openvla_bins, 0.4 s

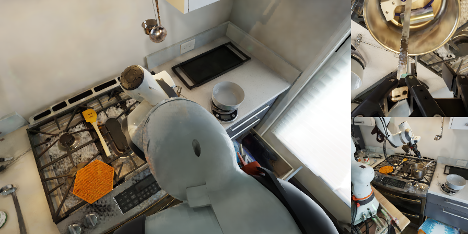R -61 -60 810, 15 12 98, -97 -19 17, 42. Camera 903, 0 -54 -84

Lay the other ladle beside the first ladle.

150 111 132 136 133 137 121
